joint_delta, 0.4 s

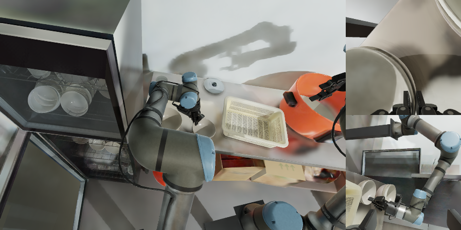R joints -129 -122 -48 -163 133 109, 401 -567 425, -9 94 -33, -3 33 94, 88. L joints -111 -130 -75 -78 71 -141, 547 -146 56, -31 -19 -93, 79 49 -37, 10. Camera 46 195 939, 53 -20 -82, -21 -97 10

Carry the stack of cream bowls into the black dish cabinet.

L500505510479499501490
